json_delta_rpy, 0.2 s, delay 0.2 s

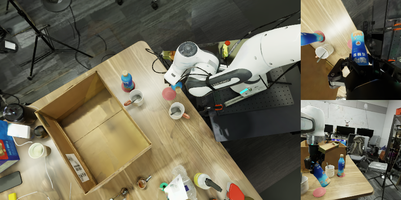R 381 3 188, 2 4 -100, -99 14 -2, 60. Camera 570 360 1233, -4 -27 -96, -99 14 0

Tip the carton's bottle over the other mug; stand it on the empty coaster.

{"arm": {"position": {"x": 5.0, "y": -4.9, "z": -8.2}, "rotation": {"roll": 9.4, "pitch": -0.4, "yaw": 0.1}, "grip": 0.24}}
